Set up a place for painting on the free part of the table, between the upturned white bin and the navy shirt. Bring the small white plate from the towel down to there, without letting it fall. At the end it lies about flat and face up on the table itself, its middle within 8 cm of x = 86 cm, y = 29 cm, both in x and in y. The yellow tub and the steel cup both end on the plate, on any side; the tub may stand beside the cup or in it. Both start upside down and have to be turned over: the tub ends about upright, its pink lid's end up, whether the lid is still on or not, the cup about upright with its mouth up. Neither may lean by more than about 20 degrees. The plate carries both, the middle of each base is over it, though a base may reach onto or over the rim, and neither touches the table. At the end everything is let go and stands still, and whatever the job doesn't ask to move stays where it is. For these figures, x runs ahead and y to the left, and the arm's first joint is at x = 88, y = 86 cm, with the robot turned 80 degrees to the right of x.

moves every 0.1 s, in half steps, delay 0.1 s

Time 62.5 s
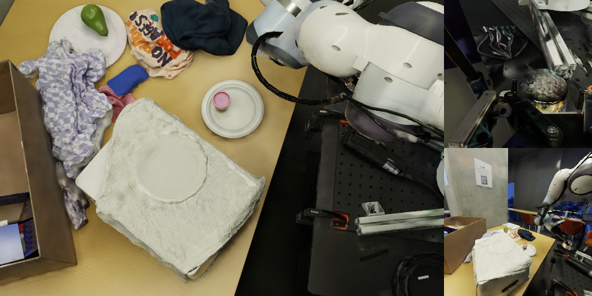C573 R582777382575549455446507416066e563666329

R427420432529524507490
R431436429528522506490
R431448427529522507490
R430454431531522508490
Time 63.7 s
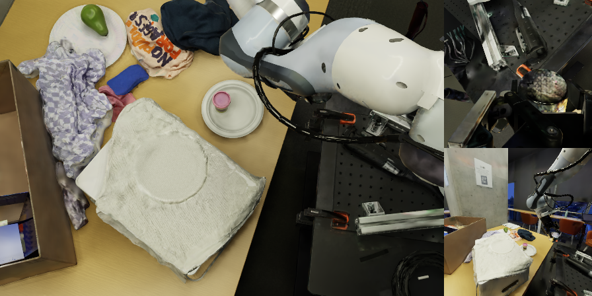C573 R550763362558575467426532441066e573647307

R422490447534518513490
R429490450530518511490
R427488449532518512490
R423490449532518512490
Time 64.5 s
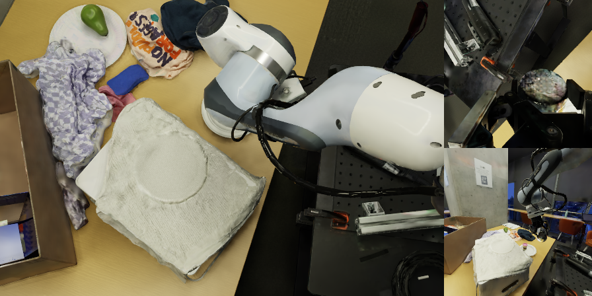C573 R527762349545589488415538464066e579644292

R419490454531514514490
R414490455533514515490
R422494464532514512490
R417498464536514513490
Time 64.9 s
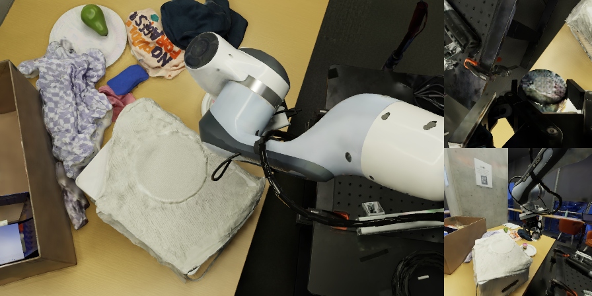C573 R516761342537593499410536475066e582645286

R415502464537514514490
R418504467536512513490
R415508464537510514490
R411510464537512516490
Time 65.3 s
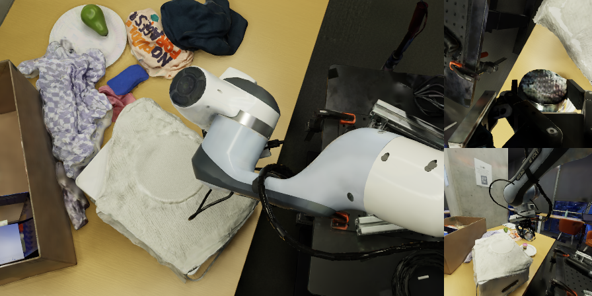C573 R505761336530595512406532486066e583649279

R420510470533510515490
R418514469535510515490
R414516467537512516490
R421514470533510515490
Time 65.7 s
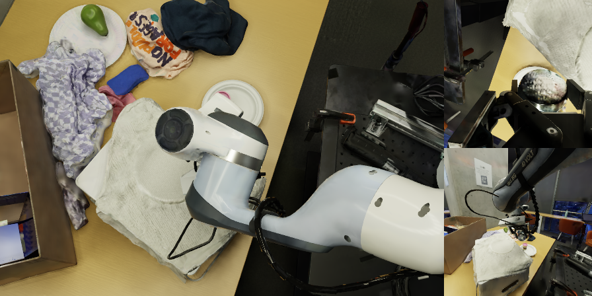C573 R493763330523594527403525497066e582657271

R417516466534510517490
R413516465536510518490
R418514469534510517490
R418520469534510517490
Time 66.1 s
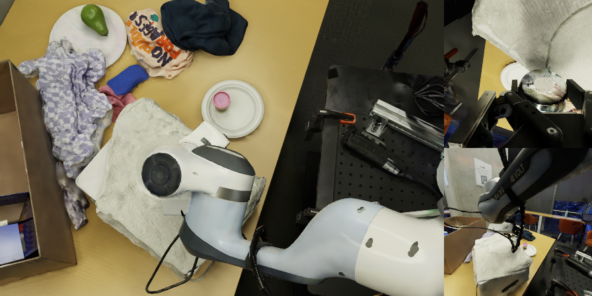C573 R482765324516591539401516505066e581666266

R423522473535510515490
R433522479531508514490
R446526486528506511490
R460528493522506508490
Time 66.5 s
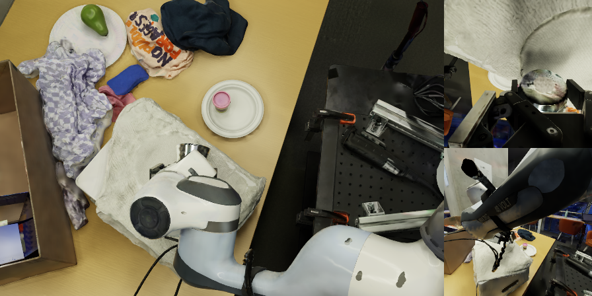C573 R474768319511587549401507511066e580675263

R468526499519506505490
R474522501518504505490
R478514502514502503490
R482514502510502502490
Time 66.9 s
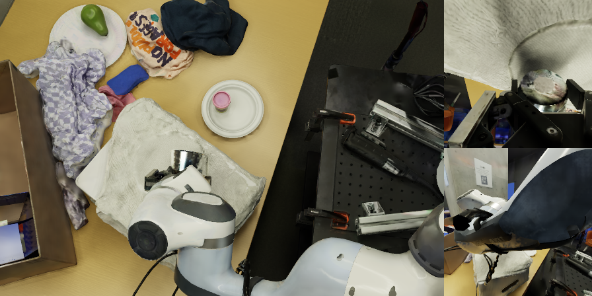C573 R471772318509583555401502514066e579682261

R486514503508502501490
R488514504508502501490
R488516504506502500490
R488516504506500500490
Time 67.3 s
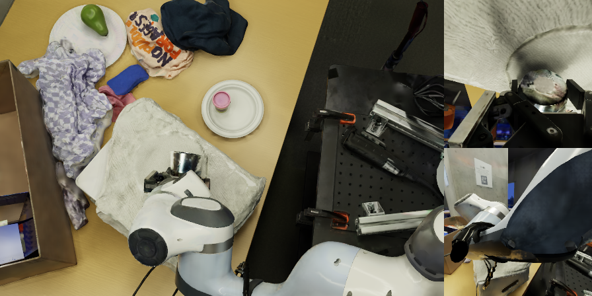C573 R470774318509581558401500515066e578685261

R488512504
R489508502
R489506502
R489504500
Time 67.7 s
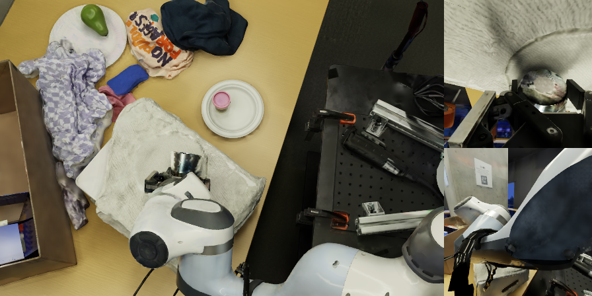C573 R470776319509580559401500515066e578687261

R489502500
R489502500
R491502501
R493504502
R497504501
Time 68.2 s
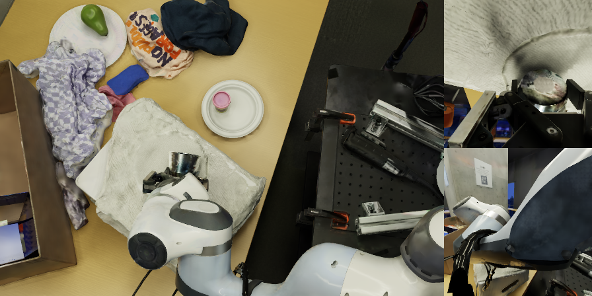C573 R469775319508580559401499515066e578687261

R501504498
R503502497
R505500498
R505498498
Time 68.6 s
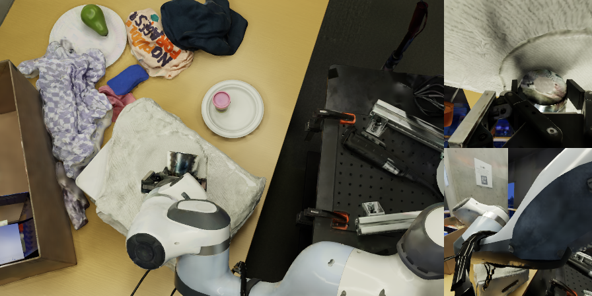C573 R468776319508580560401499514066e577688262

R505498498
R505498498
R505498498
R505498498
R505498498
R503498497
R503498497
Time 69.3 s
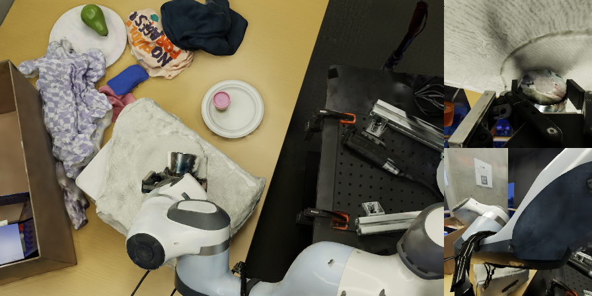C573 R469776319509580560401500515066e577688262

hold
R503498499500500500522
R503498499500500500522
R503498499500500500522
R503498499500500500516
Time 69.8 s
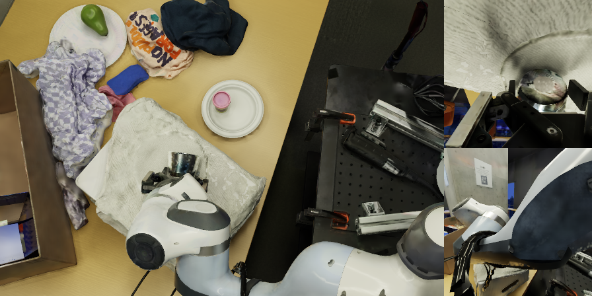C573 R469776319509580560401500515077e577688262

R503498499500500500507
hold
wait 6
R501480496497498501500
R499462491495496502500
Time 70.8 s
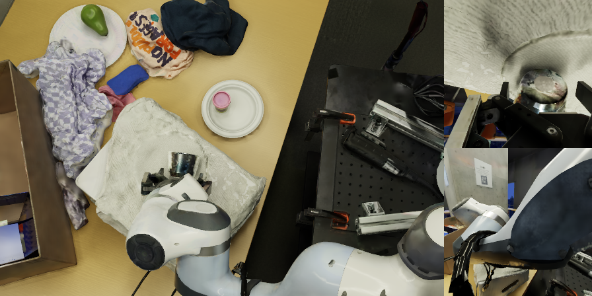C573 R469776319509580560401500515088e577687262

R496436488488490504500
R497420486483484506500
R497426492476476508500
R497438497469470509500
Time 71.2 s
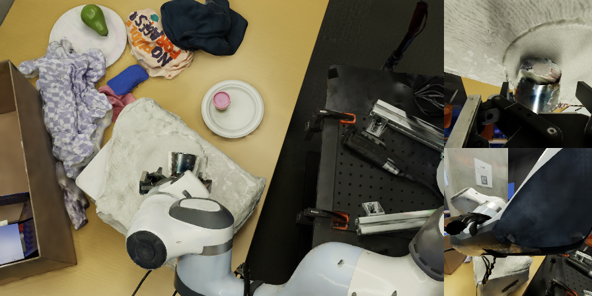C573 R468766317505582556401498511088e580680261

R500460504463464514500
R502476511458462516500
R503486516455460517500
R505488515454458519500
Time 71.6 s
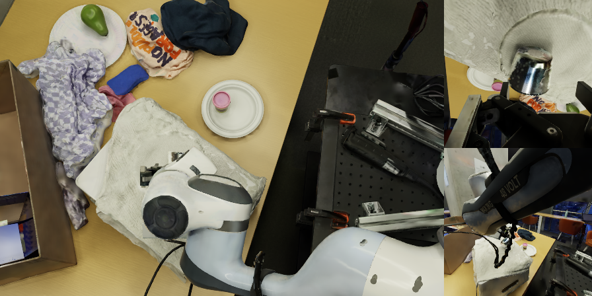C573 R468761318494589544400495498088e584669261

R502486511454458521493
R499480513453458523493
R497476514453458523487
R494470517454460525493
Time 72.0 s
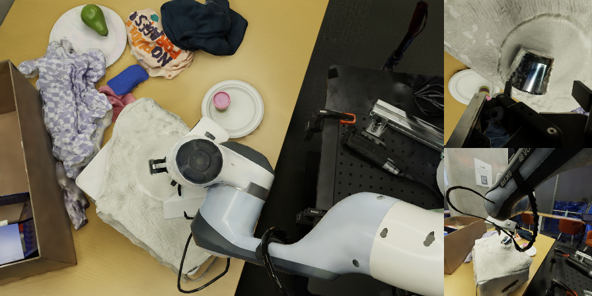C573 R469761321480596520404484479080e586654271

R492466521456460526485
R493464523457460529492
R494464528459460529484
R494466532463462531492
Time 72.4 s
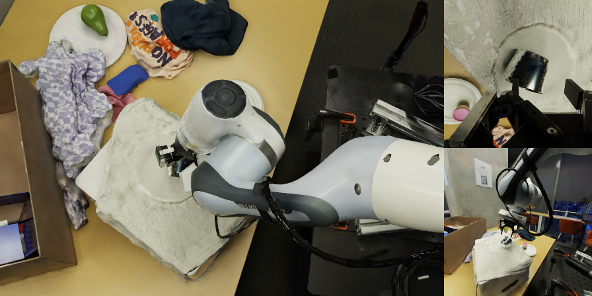C573 R469758321471596497410472467064e585644284

R495472535465464531484
R498480533465464530492
R500490534465462530483
R500500539468462528488
